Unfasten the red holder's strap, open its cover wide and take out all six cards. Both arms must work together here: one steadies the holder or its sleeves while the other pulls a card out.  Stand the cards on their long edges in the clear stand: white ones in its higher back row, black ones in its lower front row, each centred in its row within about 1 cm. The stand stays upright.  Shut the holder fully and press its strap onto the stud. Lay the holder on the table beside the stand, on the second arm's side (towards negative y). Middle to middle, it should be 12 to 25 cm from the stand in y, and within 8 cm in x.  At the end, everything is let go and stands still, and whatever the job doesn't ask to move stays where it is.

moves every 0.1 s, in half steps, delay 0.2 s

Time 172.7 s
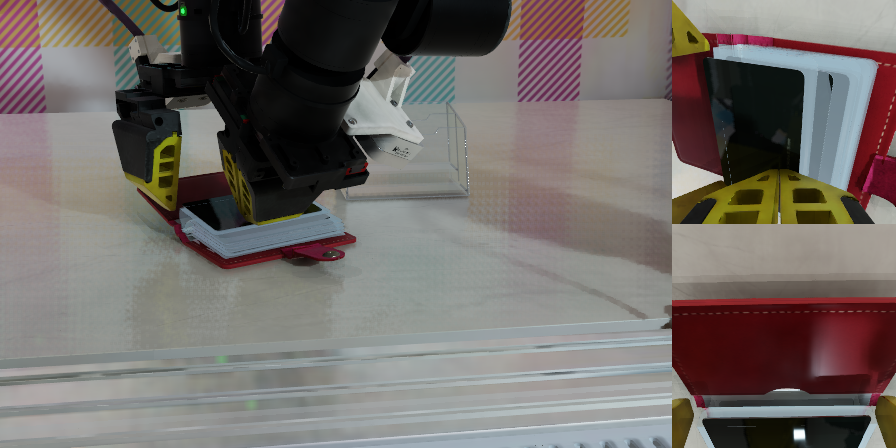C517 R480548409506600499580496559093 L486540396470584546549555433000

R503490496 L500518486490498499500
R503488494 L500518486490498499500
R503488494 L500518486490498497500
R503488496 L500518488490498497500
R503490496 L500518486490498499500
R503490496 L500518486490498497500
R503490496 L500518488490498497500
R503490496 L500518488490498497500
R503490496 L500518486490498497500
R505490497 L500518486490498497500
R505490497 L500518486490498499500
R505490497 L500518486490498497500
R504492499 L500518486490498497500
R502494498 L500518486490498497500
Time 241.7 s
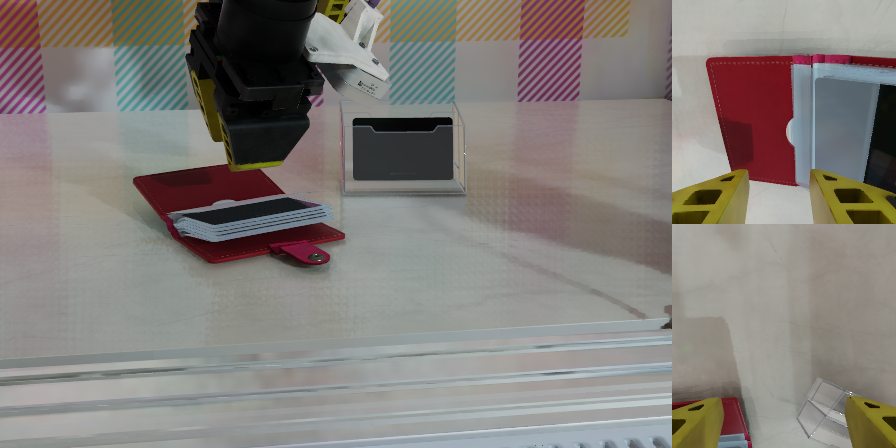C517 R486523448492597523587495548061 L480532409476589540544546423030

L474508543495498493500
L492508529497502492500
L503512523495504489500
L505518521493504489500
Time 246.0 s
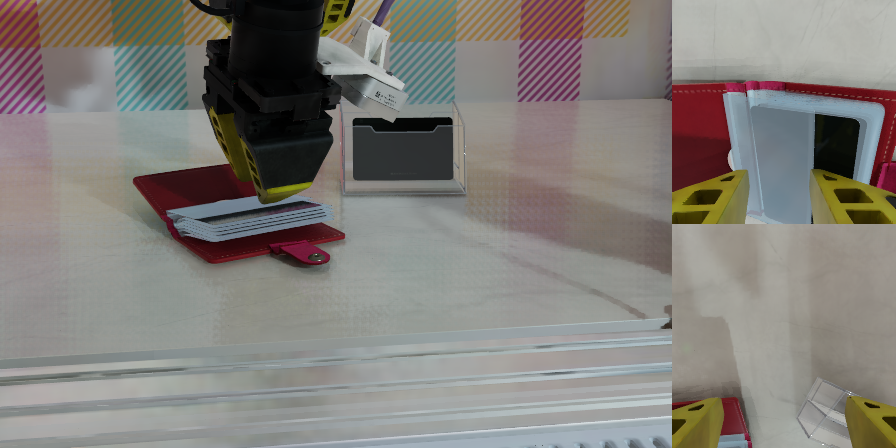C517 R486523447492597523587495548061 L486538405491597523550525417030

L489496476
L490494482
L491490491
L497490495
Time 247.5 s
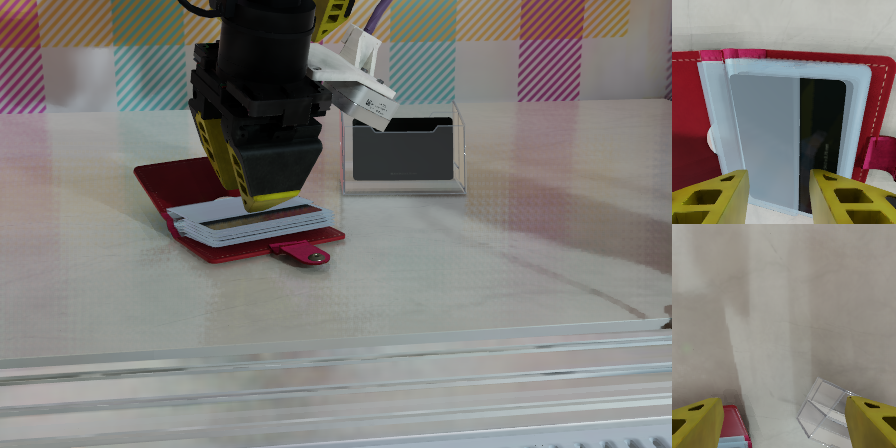C517 R486523447492597523587495548061 L484538401488597520551524417030

L507516511
L507514511
L506512513
L507512511
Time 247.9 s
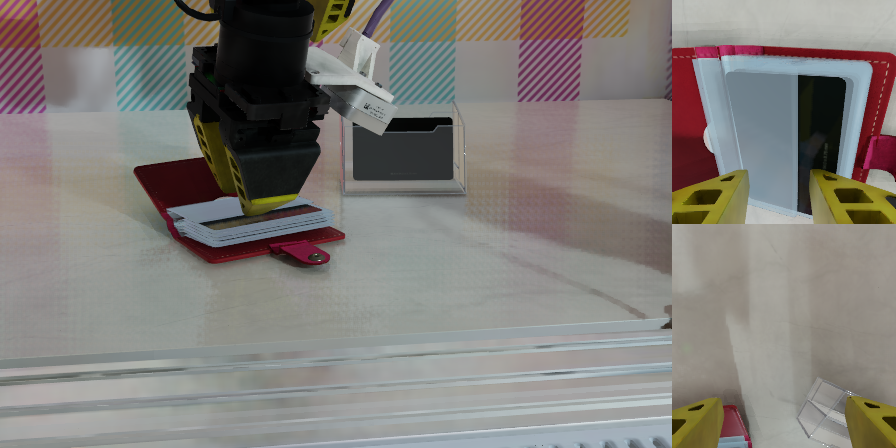C517 R486523447492597523587495548061 L483539401488597520551524417030

L507512511
L507512509
L503510506
L502510502
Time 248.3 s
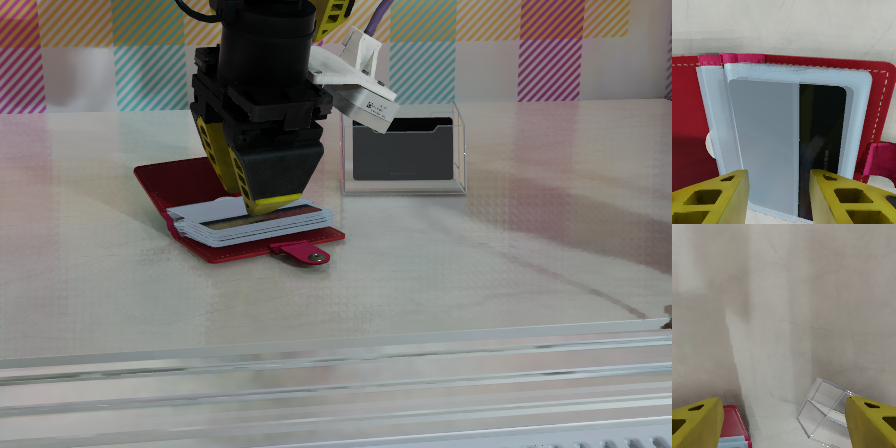C517 R486523447492597523587495548061 L484539402489597522551524418030

L498510500
L498510500
L496510499
L496508497
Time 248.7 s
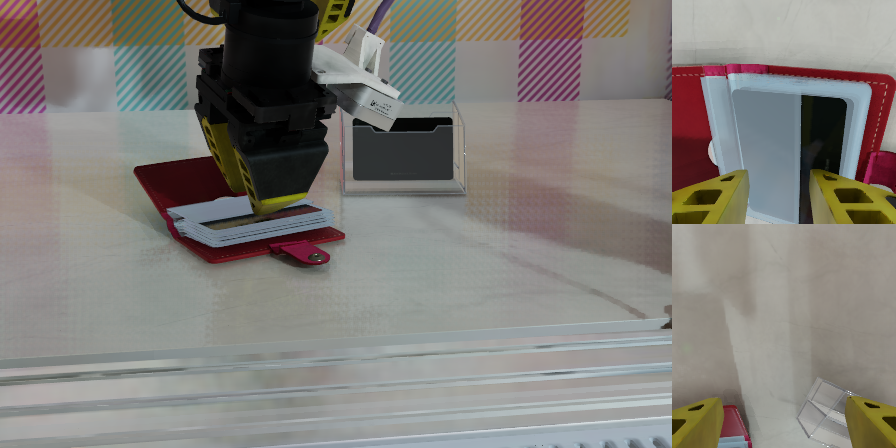C517 R486523447492597523587495548061 L485539402490597523552524418030

L496506499
L496504499
L498502500
hold
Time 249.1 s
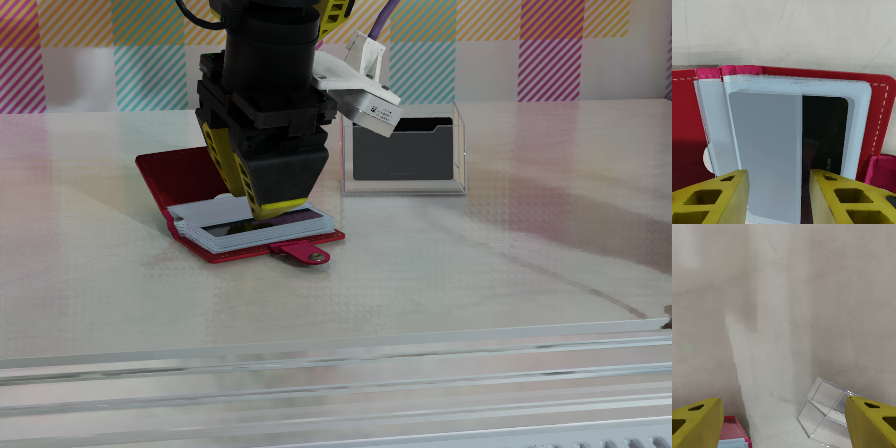C517 R486523447492597523587495548061 L485540402490597522551524417030

hold
hold
hold
hold
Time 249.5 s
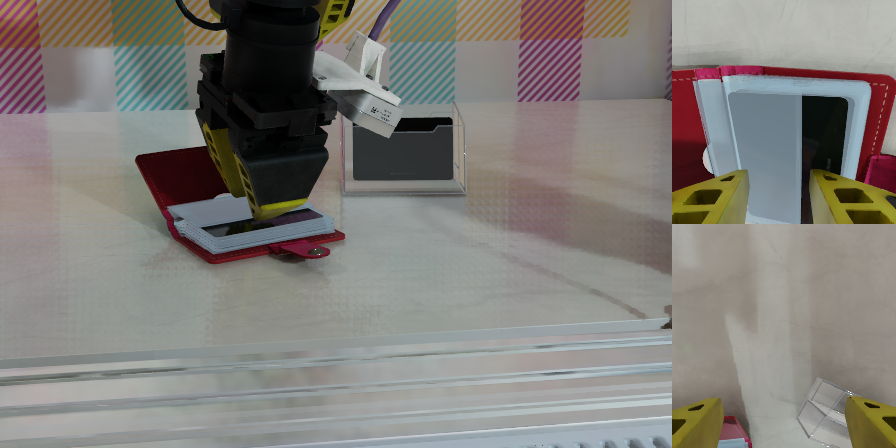C517 R486523447492597523587495548061 L485540402490597522551524417030

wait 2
L496500501
L496498501
L493498505
L493498507
L490498511
L490498513
L488498512
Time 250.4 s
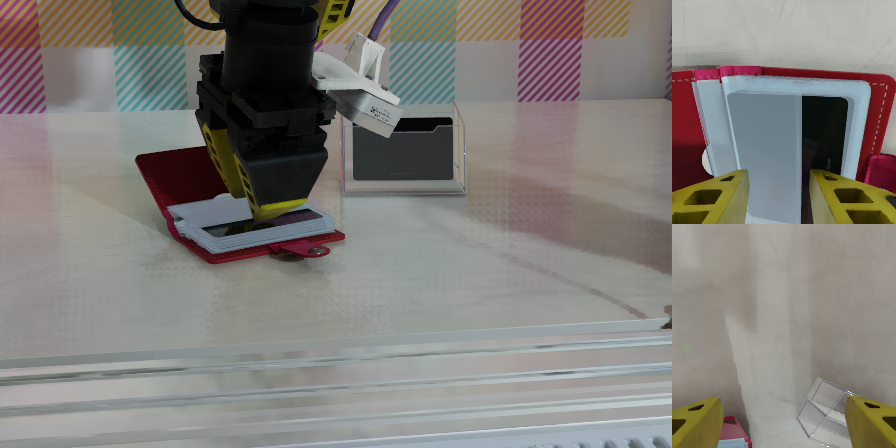C517 R486523447492597523587495548061 L485540402491597521551523417030

L488498512
L490494513
L490492513
L490488513
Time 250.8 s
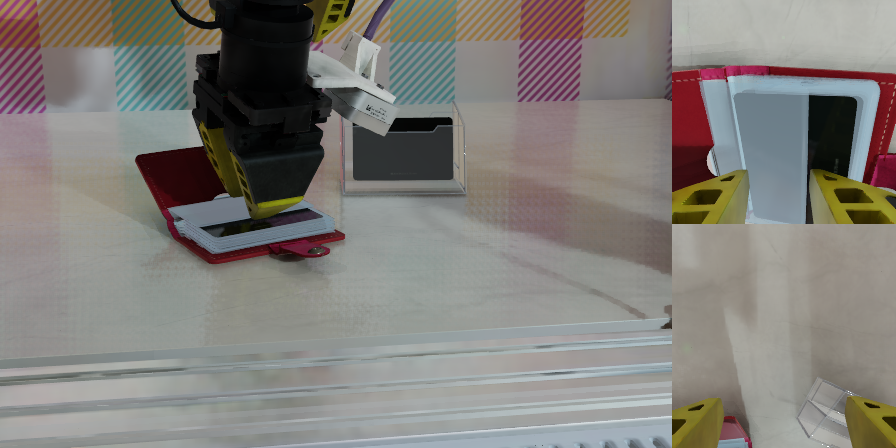C517 R486523447492597523587495548061 L484540403491598520551522417030

L490484515
L488478516507500505500
L488474516509498507500
L488476516509498507500
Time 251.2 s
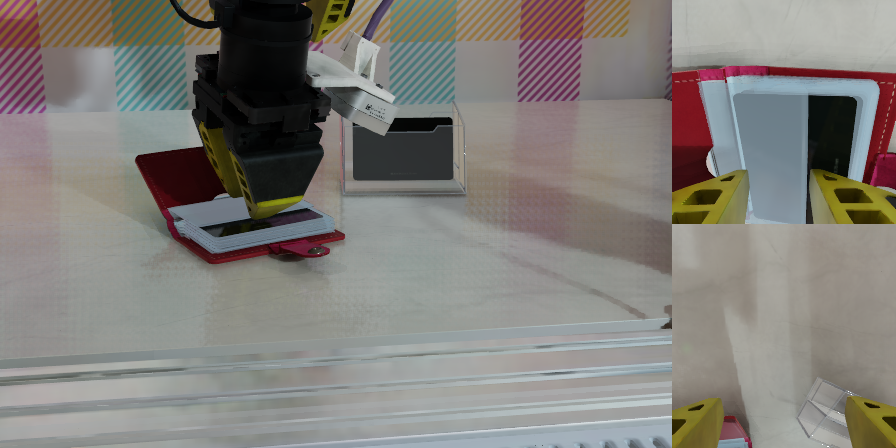C517 R486523447492597523587495548061 L484540403492598519551521416030

L488476516509498507500
L490476515509498505500
L490476515509498505500
L490476515509498505500
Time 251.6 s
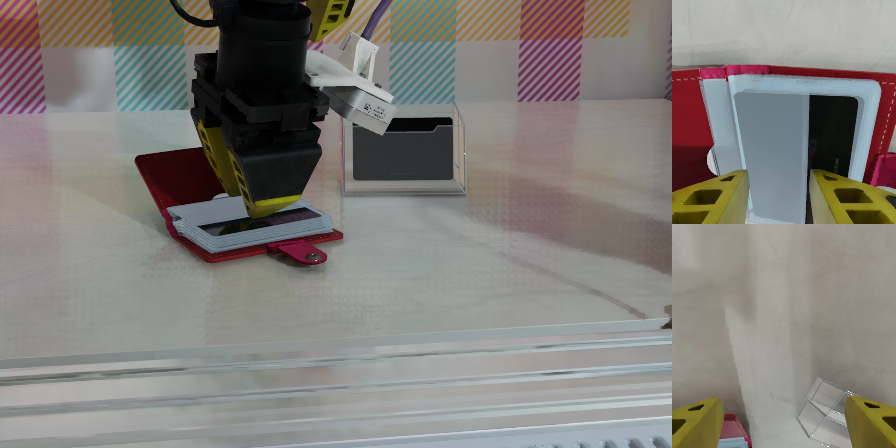C517 R486523447492597523587496548061 L484540403491598519551521416030

L494478513508500503500
L499480510506500501500
L501484506
L503488505
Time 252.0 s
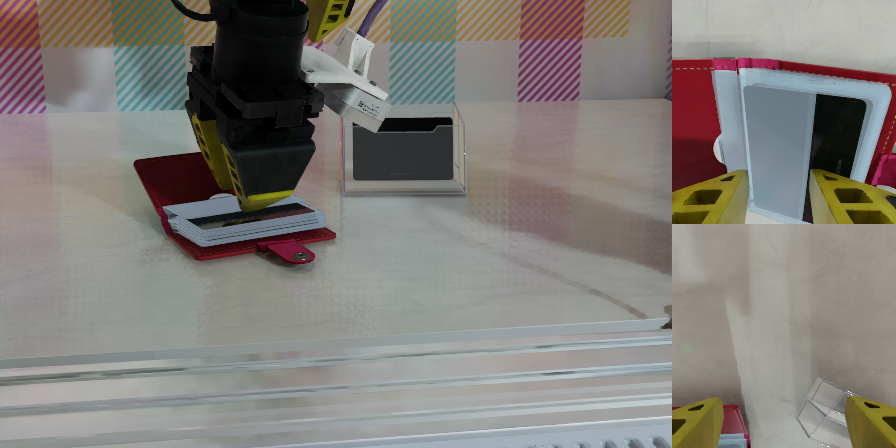C517 R486523447492597523587496548061 L482539404488597521550524417030

L504490503
L504490503
L504490503
L504490503
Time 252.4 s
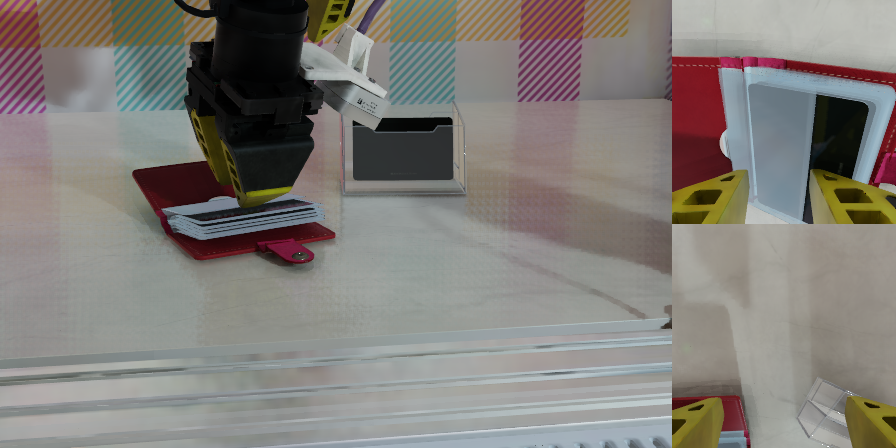C517 R486523447492597523587496548061 L482538405487597522550525417030

L504492503
L504492503
L504494501
L504498501
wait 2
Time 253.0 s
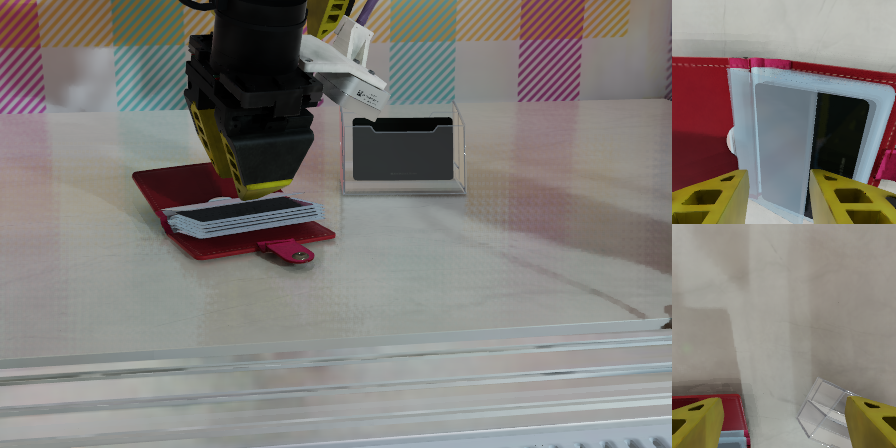C517 R486523447492597523587496548061 L482537405488597523550525417030

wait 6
L503500494508506503500
L501500490515512508500
L502500488522512513500
L504504484526510516500
L501508490528504518500
L497510495530500516500
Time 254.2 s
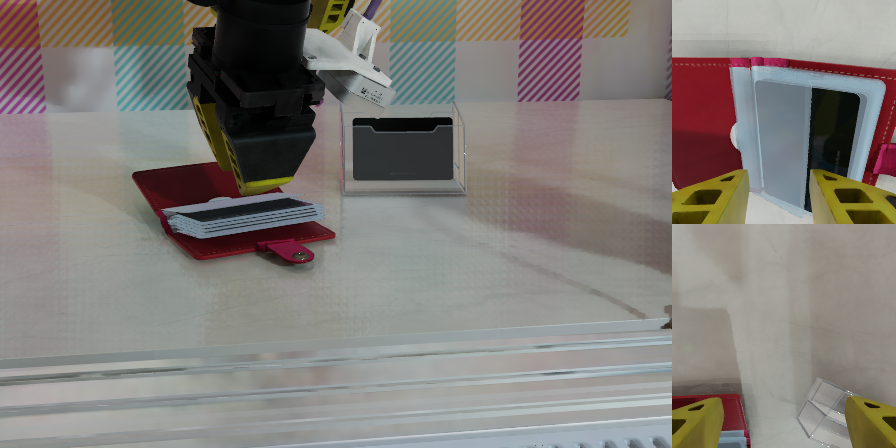C517 R486523447492597523587496548061 L483536404486595528546531417030

L492514501523496511500
L490518503515494506500
L489520505512492504500
L490524503508494503500
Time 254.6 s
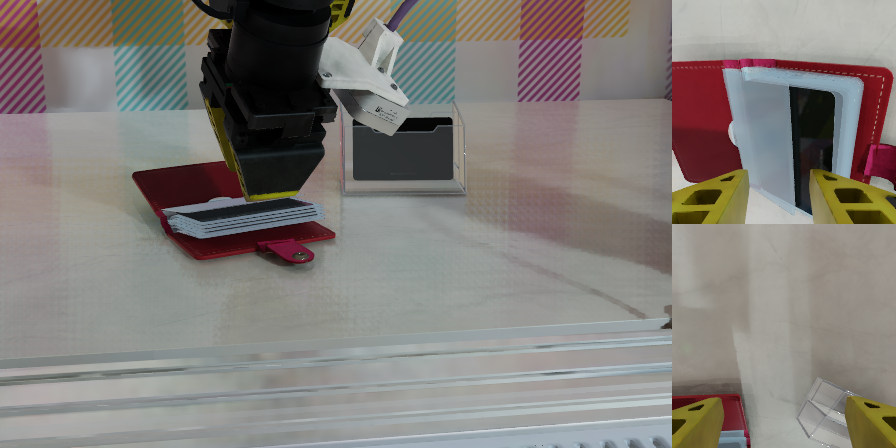C517 R486523447492597523587496548061 L484536402481590539540543419030

L490524499506494503500
L490524497504496503500
L488522496504496503500
L488522496503496505500
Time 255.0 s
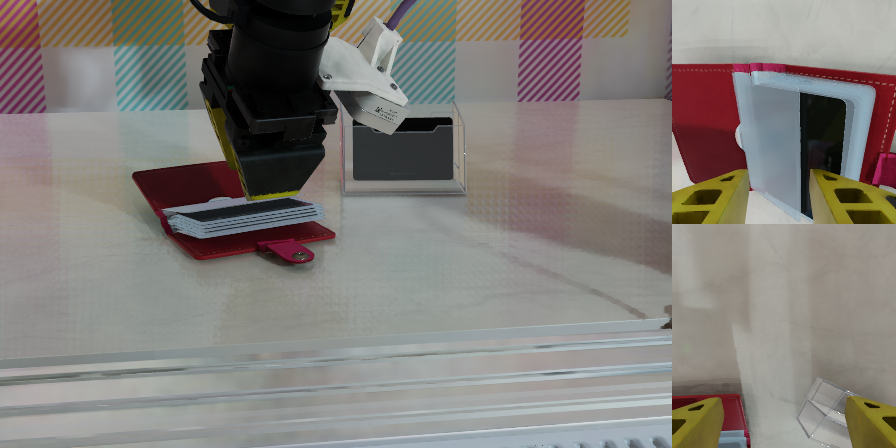C517 R486523447492597523587496548061 L484536403481589541541545420030

L488520496501496504500
L488520496501496504500
L491518495
L492516497
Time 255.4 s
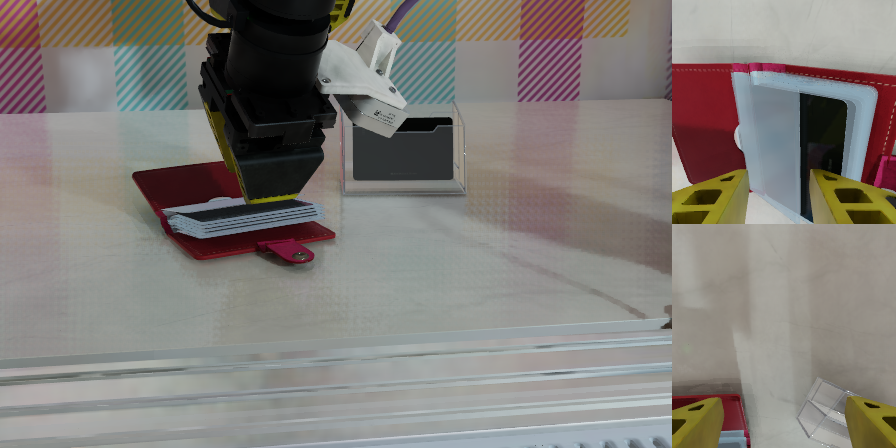C517 R486523447492597523587496548061 L484537403481589541541545421030

L498512498
L498510498
L498510498
L499510496
